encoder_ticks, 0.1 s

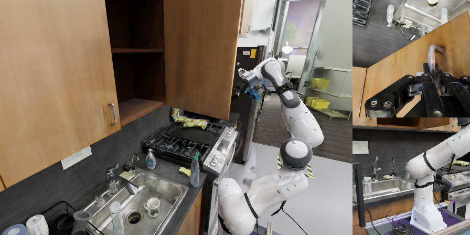R joints 27 -59 -53 -81 -5 74 -56, 182 -369 598, 66 40 -64, -52 85 0, 12. Camera -61 615 877, 46 -81 -36, -87 -49 0
2359,1379,1447,1129,1995,2887,1407,12

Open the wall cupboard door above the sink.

2359,1379,1447,1129,1995,2886,1407,31
